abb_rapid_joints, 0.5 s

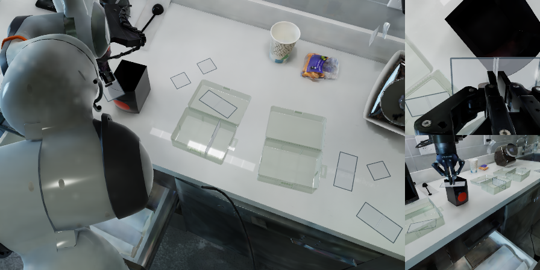R joints 11 8 6 -116 0 124 -110, 556 161 137, 0 1 -100, -81 -58 -1, 6. Camera -1 -151 962, 45 4 -89, 9 -100 0
MoveAbsJ [10.6,8.3,5.6,-116.0,-0.4,124.5,-109.8], vmax, fine, tool0;
g_MoveTo 5.7;

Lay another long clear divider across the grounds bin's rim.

MoveAbsJ [11.3,8.5,4.7,-115.3,-1.1,124.0,-109.5], vmax, fine, tool0;
g_MoveTo 0.0;
